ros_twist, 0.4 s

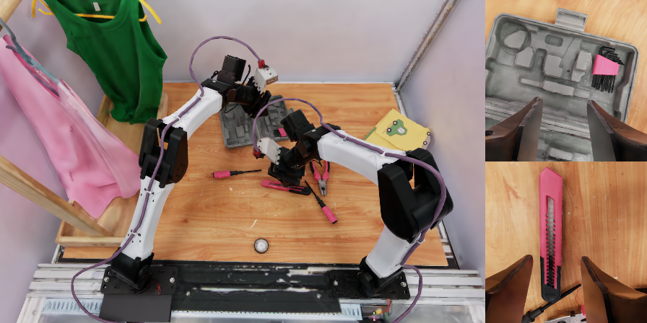R 297 -97 60, 8 42 -90, 98 -18 1, 46. L 536 -33 103, 34 -76 -56, -91 -42 2, 41. Camera -118 11 854, 51 3 -86, 2 -100 -2

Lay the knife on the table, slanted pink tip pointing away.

right_twist: {linear: {x: -0.004, y: -0.006, z: -0.032}, angular: {x: 0.00, y: 0.01, z: 0.00}}
right_gripper: {position: 0.046}
left_twist: {linear: {x: 0.000, y: 0.000, z: 0.000}, angular: {x: 0.00, y: 0.00, z: 0.00}}
left_gripper: {position: 0.041}
